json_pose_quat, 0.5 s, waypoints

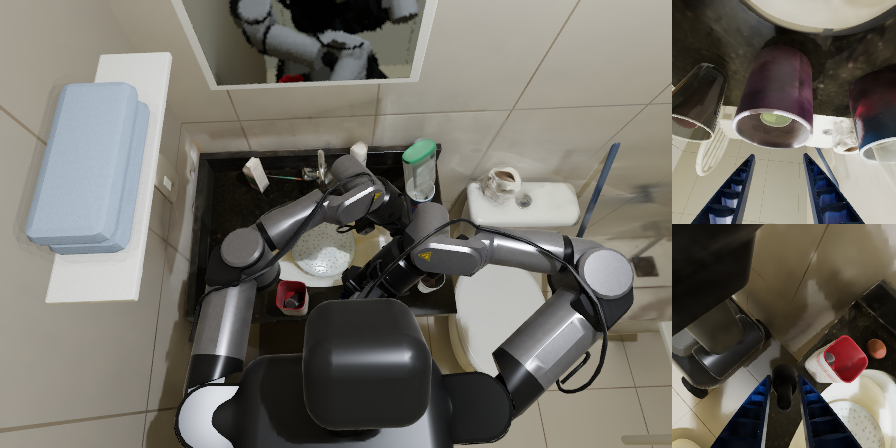R 192 -13 215, -32 55 -77, 69 70 21, 24. L 405 -206 134, -7 -54 -84, 99 4 -10, 42. Camera 40 -3 1106, 37 0 -93, -4 -100 -2
{"right": {"position": [0.192, -0.013, 0.215], "rotation": [0.260, -0.326, -0.883, -0.214], "gripper": 0.024}, "left": {"position": [0.405, -0.206, 0.134], "rotation": [0.166, 0.654, 0.702, -0.229], "gripper": 0.042}}

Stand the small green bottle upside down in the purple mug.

{"right": {"gripper": 0.000}, "left": {"position": [0.425, -0.164, 0.161], "rotation": [0.158, 0.635, 0.708, -0.266], "gripper": 0.044}}
